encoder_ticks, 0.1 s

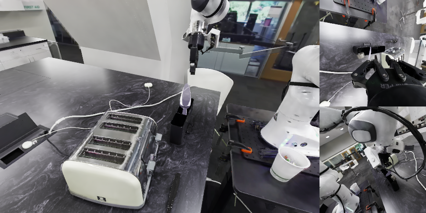R joints 5 -1 -32 -129 30 104 -38, 433 -84 278, -7 59 -81, 9 81 58, 37. Camera 395 639 550, 21 -80 -56, -96 -28 4
2105,2040,1684,586,2391,3233,1619,37

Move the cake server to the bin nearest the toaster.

2080,2147,1671,663,2436,3177,1566,32
